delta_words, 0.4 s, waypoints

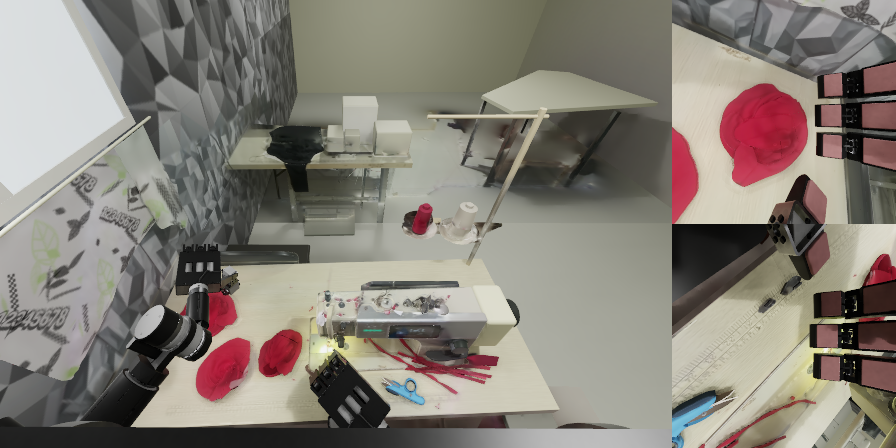R -17 848 233, -85 52 2, 1 -3 100, 33, tips -21 93 159, -32 122 151, -39 145 129, -36 165 104. L -390 741 519, 44 63 64, 88 -17 -44, 42, tips -22 -99 157, -31 -139 156, -36 -161 132, -36 -179 105. Base. Camera 885, 0 68 73, 100 1 0

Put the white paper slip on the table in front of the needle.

R right 29 up 70 near 6 tipnear 5 cw 1 open 8t499500500i501510509m503510508r503510508 L right 0 close 1t500500500i500500500m500500500r500500500 B500500500
